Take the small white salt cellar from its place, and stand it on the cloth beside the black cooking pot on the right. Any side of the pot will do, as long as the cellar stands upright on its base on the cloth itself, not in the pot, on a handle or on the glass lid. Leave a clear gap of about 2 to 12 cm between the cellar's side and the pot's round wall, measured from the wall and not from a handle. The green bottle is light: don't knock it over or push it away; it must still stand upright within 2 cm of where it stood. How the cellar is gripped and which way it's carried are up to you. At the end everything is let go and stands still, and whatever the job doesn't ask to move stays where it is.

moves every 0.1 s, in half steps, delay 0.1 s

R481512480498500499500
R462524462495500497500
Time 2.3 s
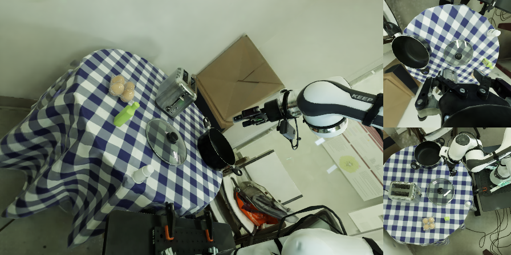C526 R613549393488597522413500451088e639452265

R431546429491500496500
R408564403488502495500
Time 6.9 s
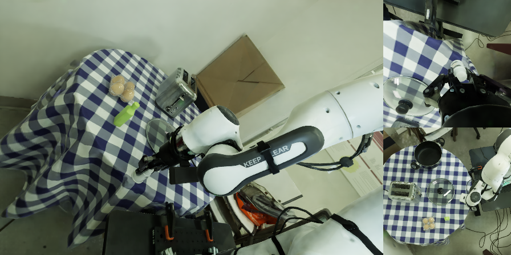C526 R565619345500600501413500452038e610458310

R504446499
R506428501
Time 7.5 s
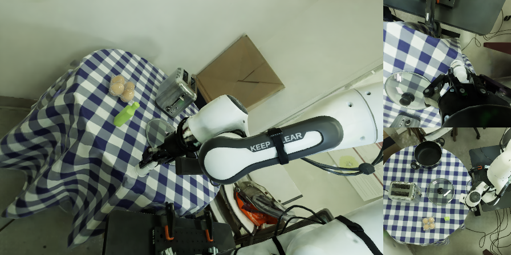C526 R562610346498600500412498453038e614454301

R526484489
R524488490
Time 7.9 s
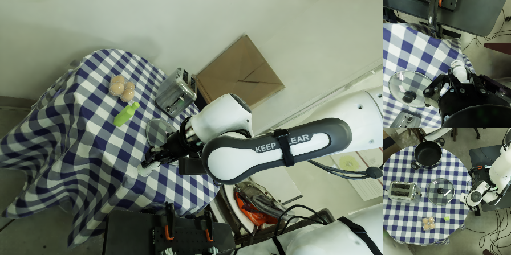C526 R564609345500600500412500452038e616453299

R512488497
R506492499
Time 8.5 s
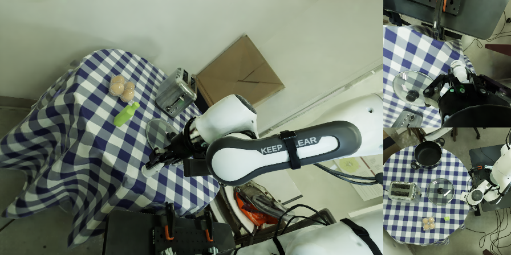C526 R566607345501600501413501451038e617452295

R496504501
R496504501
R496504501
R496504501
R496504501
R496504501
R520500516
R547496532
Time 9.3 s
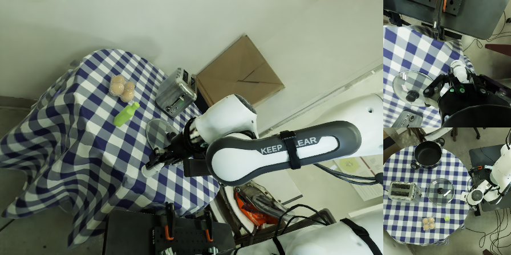C526 R566607344501600500413501451038e617452295

R588494557
R621492573
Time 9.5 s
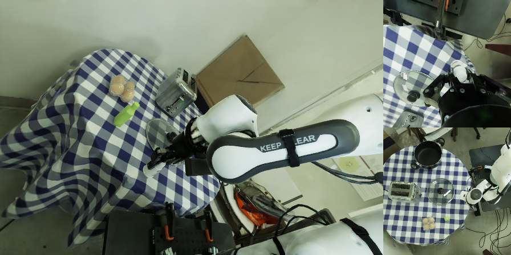C526 R570607348500600500413500451038e618452296

R643492580
R652490580
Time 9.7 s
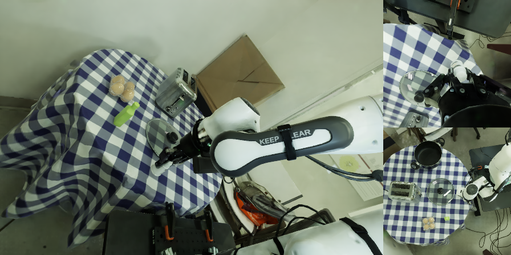C526 R580607354500600499412500452038e620452297

R651488578
R649488579
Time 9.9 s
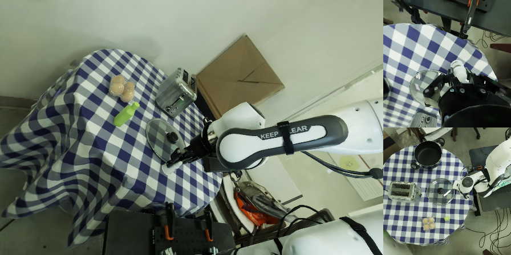C526 R589607359500600499412500452038e622452298

R645488579
R644488584
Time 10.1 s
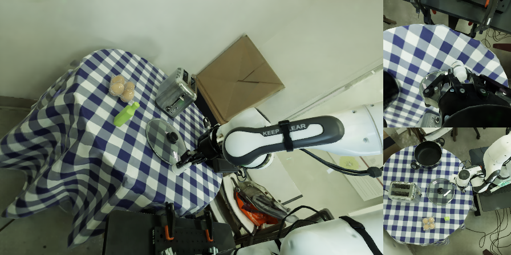C526 R600607365500600499412500452038e625452299

R643492588
R643496588
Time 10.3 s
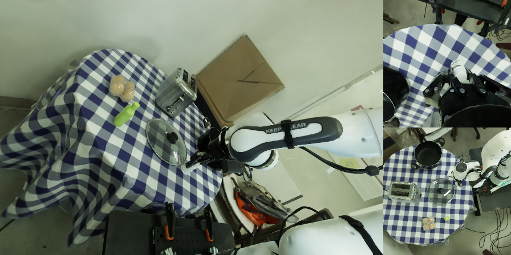C526 R611606371500600500412500452038e628452300

R639508587
R635520586
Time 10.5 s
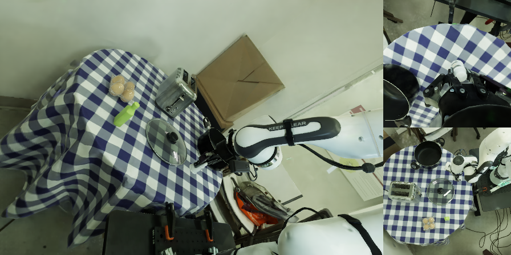C526 R625605379500600501412500452038e630453303

R608538572
R584552557
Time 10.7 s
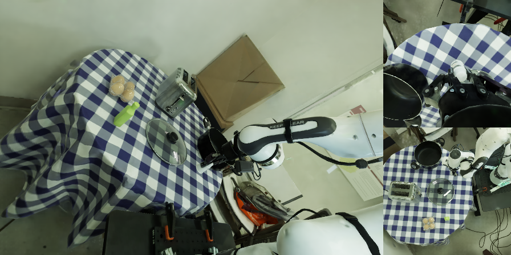C526 R632605383500600502412501452038e632454306

R551562541
R528564530
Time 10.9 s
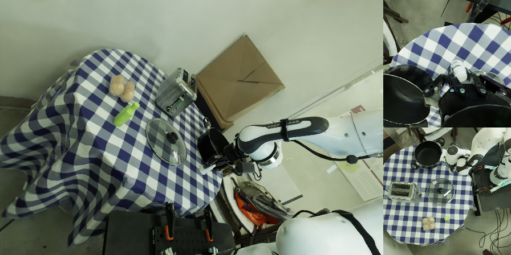C526 R639608386500600500412500452038e633456312

R514560523
R508552517
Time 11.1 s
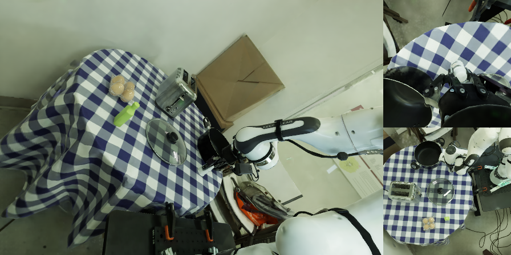C526 R641613387500600499412500452038e634458317

R506542515
R503532514
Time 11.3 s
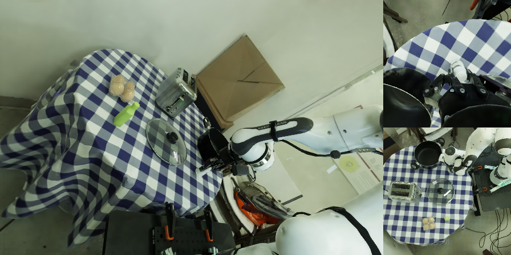C526 R641616388500600499413499451038e634460321

R503520514
R503510514
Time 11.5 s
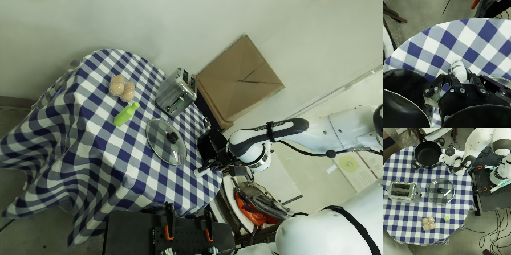C526 R641619388500600498413499451038e634461323

R501504512
R503504512
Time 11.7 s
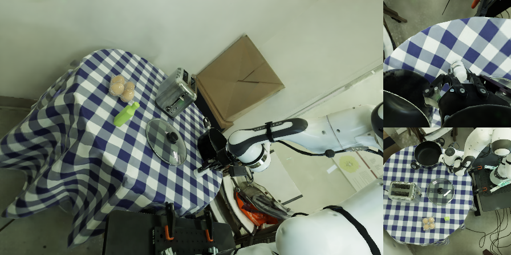C526 R641619388500600499413500451038e634461323

R502504510
R502504510
R502504508
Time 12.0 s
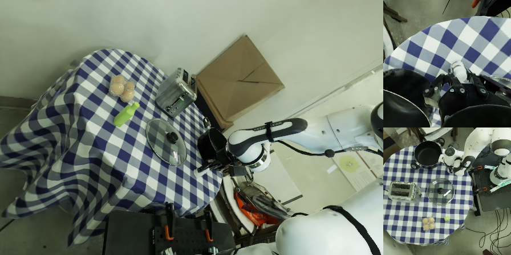C526 R641619388500600499413500451038e634462323

R501504506
R500504502
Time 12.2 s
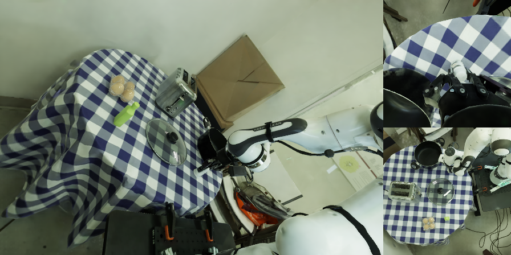C526 R641619389500600500413500451038e634462324

R500504502
R500504500
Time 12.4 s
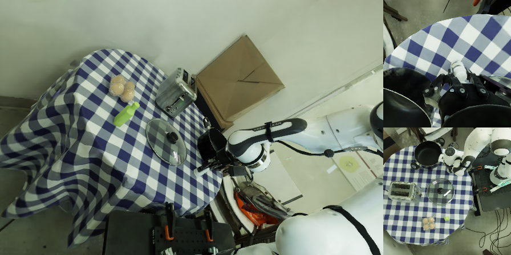C526 R641619389500600500413500451038e634462324

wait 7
R500502500498500500540
R500502500498500500540
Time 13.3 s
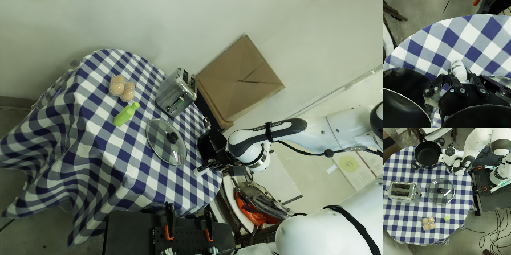C526 R641619389500600500413500451038e634462324

R500494500498500500540
R500484500500500500540
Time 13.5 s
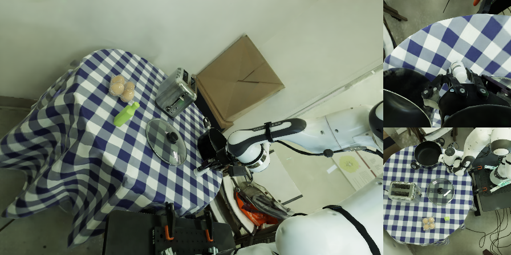C526 R641620389500600500413500451055e634462325

R498456500500500500533
R498432500500500500524
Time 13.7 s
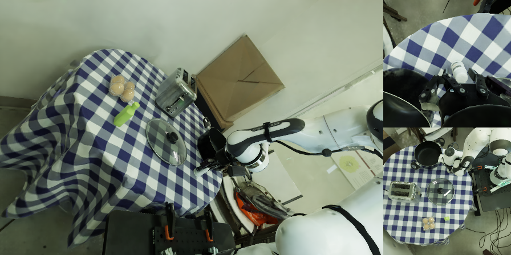C526 R641620390500600500413500451068e634462325

R499402496500500500515
R498374492500500500506
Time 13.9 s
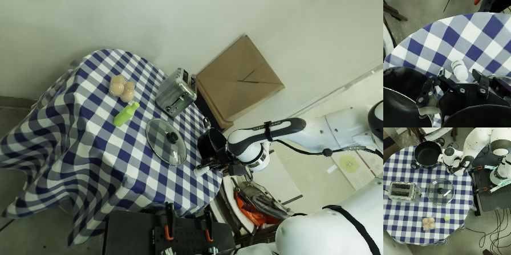C526 R641617391500600500413500451088e634461322

R499370486
R500374482
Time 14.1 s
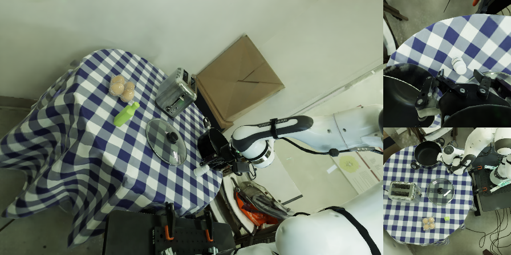C526 R641612392500600501413500451088e634459319

R500406475
R501438471
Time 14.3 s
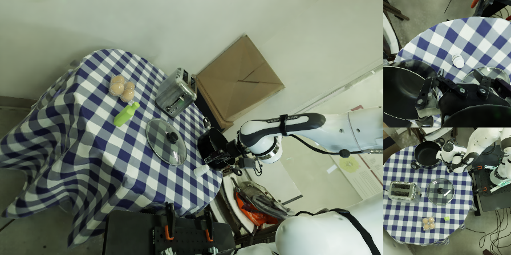C526 R641604393499600501413500451088e634456313

R501464469
R501478469
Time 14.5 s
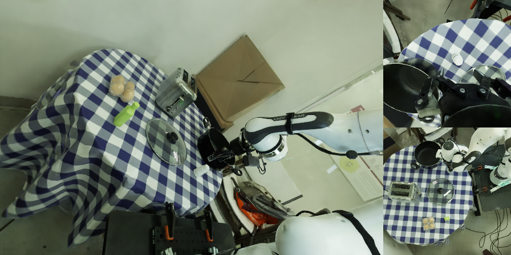C526 R641601393499600502413500451088e634455309

R501480471
R502480473
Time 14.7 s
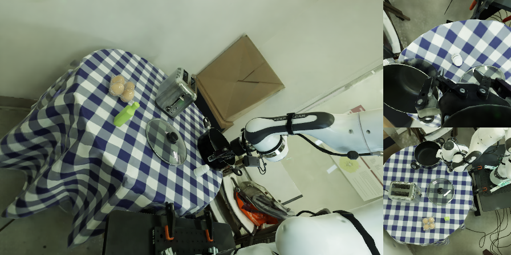C526 R641601392499600501413500451088e634455309

R499478480
R497480486
